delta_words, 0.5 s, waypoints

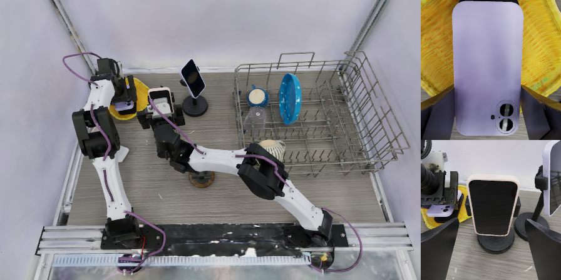R -179 761 564, -19 -6 98, 98 0 19, 87. L -375 918 720, -6 84 53, 98 -5 18, 76. Camera 968, -1 87 50, 100 1 0

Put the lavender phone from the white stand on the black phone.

R left 4 up 12 away 13 tipaway 1 cw 2 open 1 L left 3 away 11 tipaway 3 tipleft 2 close 41
